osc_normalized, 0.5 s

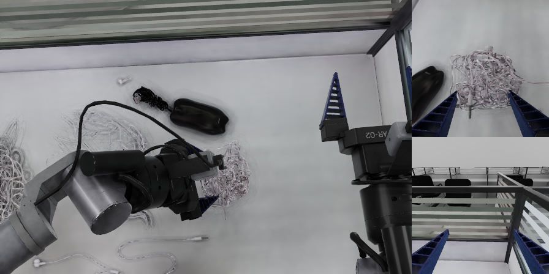R 400 -237 315, 100 3 -4, 3 -100 0, 103. L 298 1 51, 12 -68 -72, -99 -17 0, 79. Camera 191 15 1023, 19 -1 -98, -6 -100 0

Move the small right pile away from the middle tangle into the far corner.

[0.000, 0.000, 0.000, 0.000, 0.000, 0.000, -1.00, 0.216, -0.381, -0.001, -0.107, -0.029, 0.150, 0.25]
